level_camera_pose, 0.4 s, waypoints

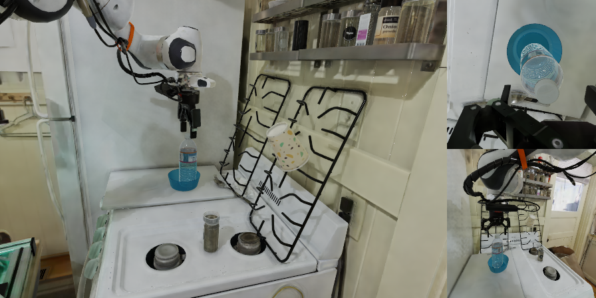R -112 254 902, 0 100 -1, -49 1 87, 87. Camera 488, 2 31 95, 100 -5 0
R472563475500600499451501587087

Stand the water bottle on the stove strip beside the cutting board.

R472563475500600499451500587033
